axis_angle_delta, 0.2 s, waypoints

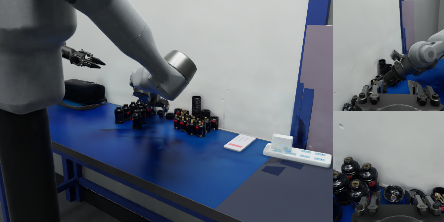R 678 39 31, 74 28 -62, 35 -94 0, 48. L 471 189 252, 37 -87 -32, -93 -36 -8, 51. Camera -461 -743 475, 79 52 -31, 55 -83 0

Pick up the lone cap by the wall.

right position: 0.1 0.0 0.0; rotation: 0.62 -0.75 0.24 0.1; gripper: 2.8
left position: 0.0 0.0 0.0; rotation: -0.34 0.75 0.57 0.5; gripper: 5.2
